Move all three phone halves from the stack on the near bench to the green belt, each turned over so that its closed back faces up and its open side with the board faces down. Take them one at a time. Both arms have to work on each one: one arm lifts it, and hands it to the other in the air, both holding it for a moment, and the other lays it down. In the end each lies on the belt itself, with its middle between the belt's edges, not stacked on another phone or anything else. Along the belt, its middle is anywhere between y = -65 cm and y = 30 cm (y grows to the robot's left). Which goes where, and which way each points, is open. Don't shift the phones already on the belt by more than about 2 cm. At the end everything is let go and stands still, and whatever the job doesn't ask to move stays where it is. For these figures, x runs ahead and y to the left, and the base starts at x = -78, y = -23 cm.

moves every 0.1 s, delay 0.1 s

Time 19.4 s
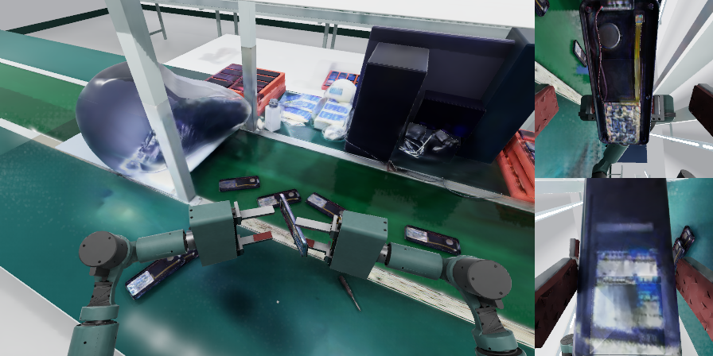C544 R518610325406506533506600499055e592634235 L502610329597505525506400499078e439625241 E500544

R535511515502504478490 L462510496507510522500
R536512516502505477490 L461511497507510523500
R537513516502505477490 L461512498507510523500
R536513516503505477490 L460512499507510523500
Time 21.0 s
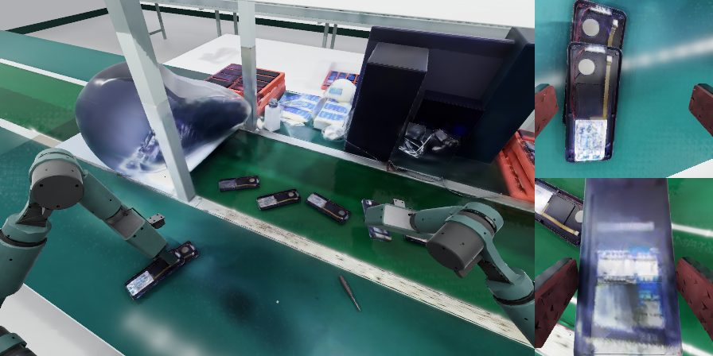C544 R575640349492583556598518487055e615621259 L440636327525597503576482438078e391613277 E500544

R505517502501503484490 L489516501505507516500
R501509500500502492490e487503499 L495508501503504509500
Re492504497 L498502500
hold
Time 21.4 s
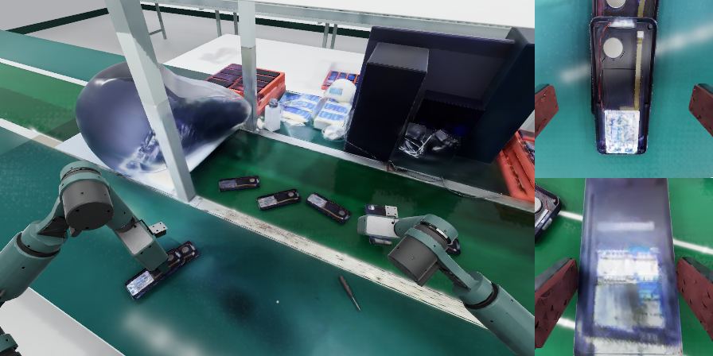C544 R578645350510582556599500483055e611621259 L436641327508599507573500431078e389612278 E500544

hold
hold
R500509500 L500511501497500502500
R501517500 L500521500495501505500
R501518500 L500522500495501505500
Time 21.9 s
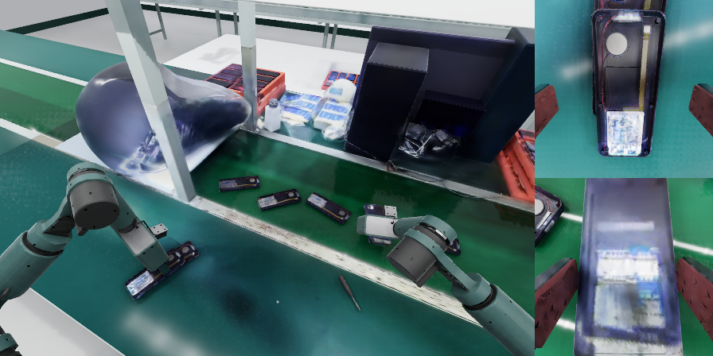C544 R577647350509582557599501483055e610622258 L435644327504600505573500432078e390612278 E500544

R500516500e494507490 L500521500495501504500
R500512500e492507491 L500516500498500502500
R499508499 L501512500
R500504500500500500514 L500507500500500500460
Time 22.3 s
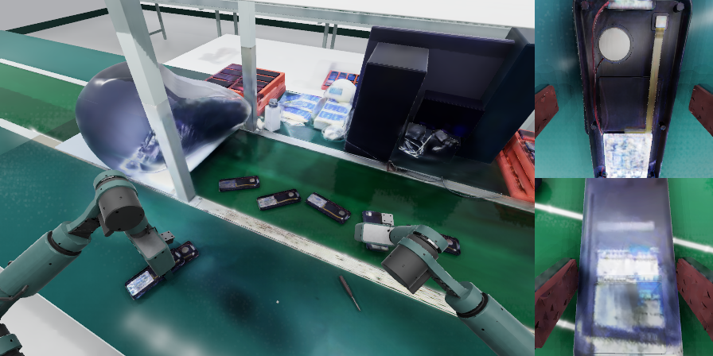C544 R578653350510582556599500483055e609624255 L435651327500600500572500431078e391612278 E500544

R500501500500500500514 L500502500499500500460
R500500500500500500510 L500500500500500500460
L500500500500500500460
L500500500500500500460
